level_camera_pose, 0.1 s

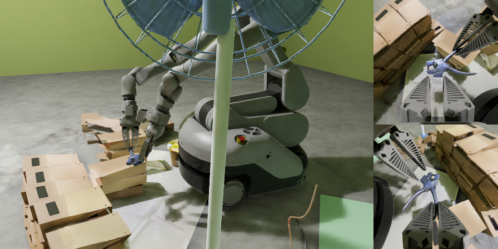R -271 657 1452, 6 86 -50, -99 -1 -14, 14. L -194 642 1344, -37 93 4, 29 7 95, 44. Camera 936, 0 34 94, 100 0 0
R432664613506586450401499486014 L451661586463593504529507595044

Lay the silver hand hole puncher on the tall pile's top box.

R432664613506586450401499486000 L452657586464593505529506595050
